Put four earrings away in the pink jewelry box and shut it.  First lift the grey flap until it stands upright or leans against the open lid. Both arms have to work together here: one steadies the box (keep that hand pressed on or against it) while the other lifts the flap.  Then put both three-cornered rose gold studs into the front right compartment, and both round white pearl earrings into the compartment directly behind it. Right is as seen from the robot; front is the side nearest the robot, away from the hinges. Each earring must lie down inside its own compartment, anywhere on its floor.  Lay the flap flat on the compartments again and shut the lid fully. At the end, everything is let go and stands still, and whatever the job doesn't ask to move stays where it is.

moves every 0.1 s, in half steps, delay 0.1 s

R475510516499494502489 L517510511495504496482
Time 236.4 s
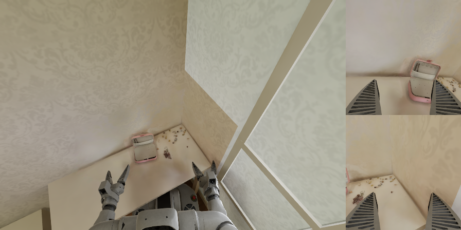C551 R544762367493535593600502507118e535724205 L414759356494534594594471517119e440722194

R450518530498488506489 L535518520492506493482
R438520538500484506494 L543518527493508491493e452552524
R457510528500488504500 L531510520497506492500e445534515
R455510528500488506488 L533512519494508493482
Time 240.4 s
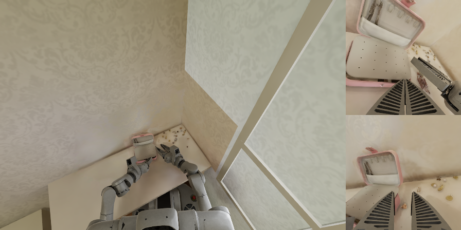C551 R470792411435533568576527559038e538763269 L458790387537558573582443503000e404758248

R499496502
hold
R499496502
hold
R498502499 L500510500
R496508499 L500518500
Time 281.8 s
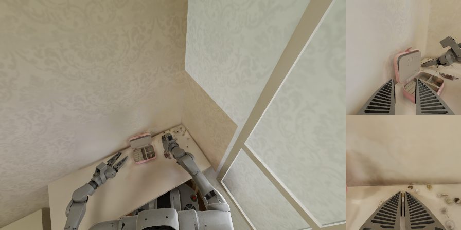C551 R478800438464555576590501543006e545760299 L413775386549524584586500450047e376731232

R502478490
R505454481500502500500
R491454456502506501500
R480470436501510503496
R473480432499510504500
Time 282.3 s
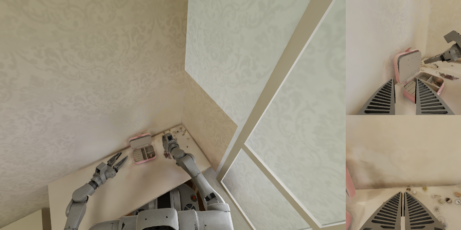C551 R478792430469554578593500537000e542761294 L413775386549524584586500450047e376731232

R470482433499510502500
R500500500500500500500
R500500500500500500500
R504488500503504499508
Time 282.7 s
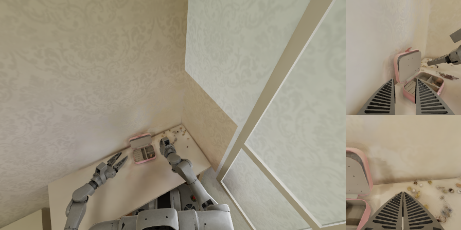C551 R478791427472554579594499534000e539762289 L413775386549524584586500450047e376731232

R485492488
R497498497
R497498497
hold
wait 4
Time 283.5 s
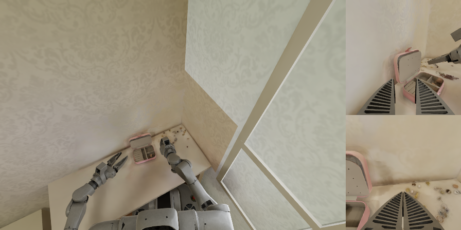C551 R476790425471554579594500534000e541762289 L413775386549524584586500450047e376731232

hold
R520498499500490500514
R537496499500480500514
R546498503500480500509
R535498503500484500500
R521502508500490500500
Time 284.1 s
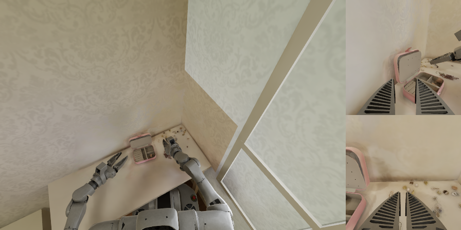C551 R483791424461554574589501546012e551761291 L413775386549524584586500450047e376731232

R511506511500494500500
R506506511
R505504510501496503500
R501504509
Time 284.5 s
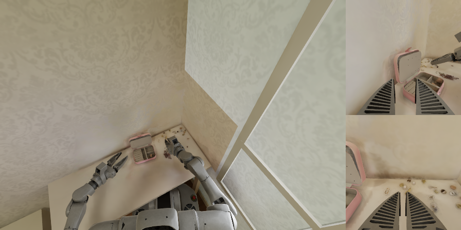C551 R485793426458555573587501549012e555760293 L413775386549524584586500450047e376731232

R505504510500496500500
R501504509
R503502510502496501500
R500500506
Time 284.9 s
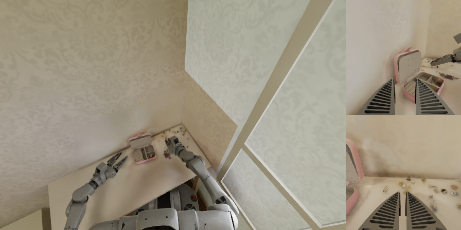C551 R485795426456555571586501552012e557760293 L413775386549524584586500450047e376731232

R503496508
R500494504
R500494504
R498494506
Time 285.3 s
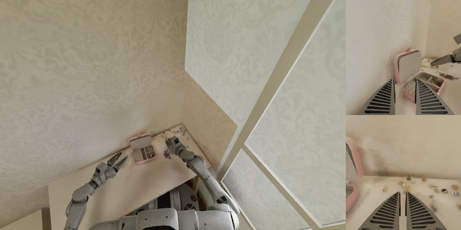C551 R485795427456555571585501552012e558759294 L413775386549524584586500450047e376731232

R499494504
hold
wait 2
R488502521500494500505
R477506536500488500505
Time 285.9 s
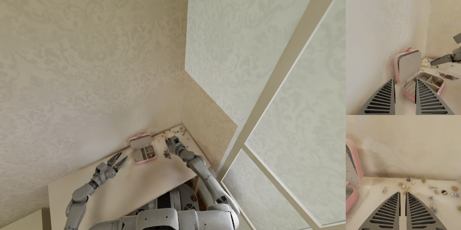C551 R484795428454555570584501554013e558759296 L413775386549524584586500450047e376731232

R488502536501492498500
R492500533501494498500
R487504527500492500500
R492502527500494500500
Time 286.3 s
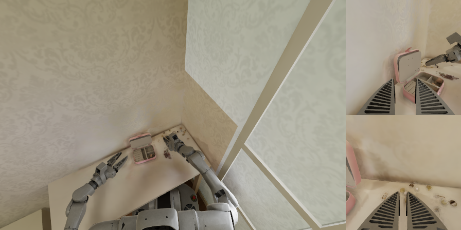C551 R480796434450555567581501559015e558757302 L413775386549524584586500450047e376731232

R493502523500496500500
R494502517502496501500
R495504513
R499510508
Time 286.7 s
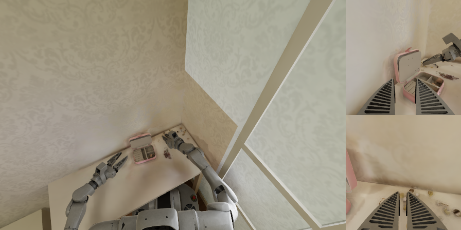C551 R479797438448554566579501561015e558755306 L413775386549524584586500450047e376731232

R497510507
R495510507
R495508507500498500500
R497506503
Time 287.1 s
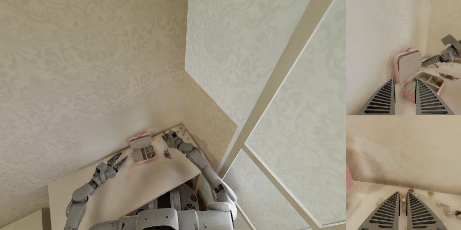C551 R478798439448554566579501562015e557755307 L413775386549524584586500450047e376731232

hold
hold
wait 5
R501504503
R501506503
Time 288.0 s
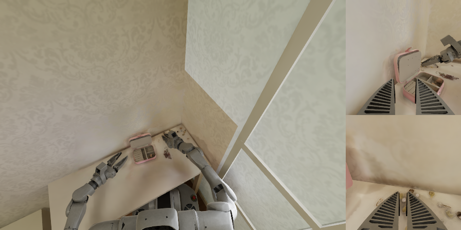C551 R478799439447554566578501562015e557755307 L413775386549524584586500450047e376731232

R501506503
R499506502
hold
hold
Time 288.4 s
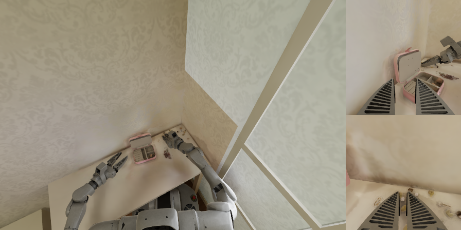C551 R478800440448554566578501562015e557755307 L413775386549524584586500450047e376731232

R499502497498500499495
R499502497498500499495
R498502499500500500495
R500502500500500500495
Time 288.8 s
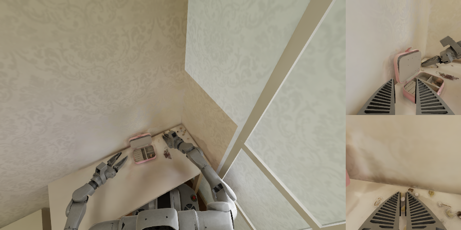C551 R478800440448554565578501562010e557755308 L413775386549524584586500450047e376731232

R500500500500500500495
R501500498500500500495
R503500499500500500495
R503502499500500500495
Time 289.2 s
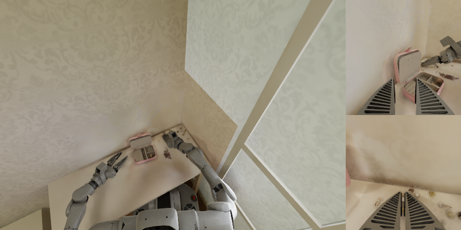C551 R478800439447554565578501562006e557755307 L413775386549524584586500450047e376731232

R502502501500500500508
hold
hold
hold
R500498500
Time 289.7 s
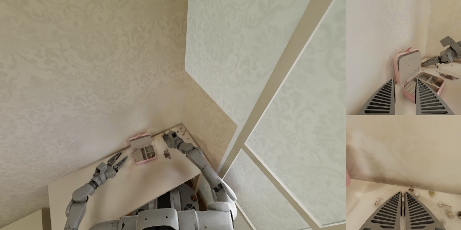C551 R478800439447554565578501562006e557755307 L413775386549524584586500450047e376731232

R500494500
R500490500
R500488500
R500492500
R500494500
R499496502
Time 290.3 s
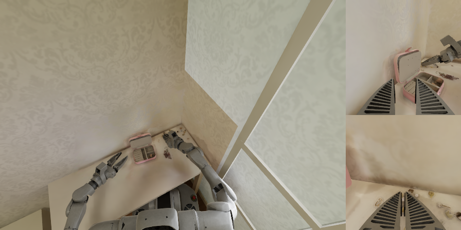C551 R478799439447554565578500562006e557755308 L413775386549524584586500450047e376731232

hold
hold
R498496499
hold
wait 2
